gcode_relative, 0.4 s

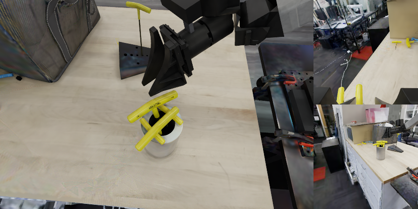R 509 58 232, 80 54 -25, 49 -84 -24, 34. Camera 483 277 574, 3 -46 -89, -100 -7 1

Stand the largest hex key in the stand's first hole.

G91 G1 X-0.3 Y-0.7 Z0.2 A0.0 B-0.1 C0.2 S35.8
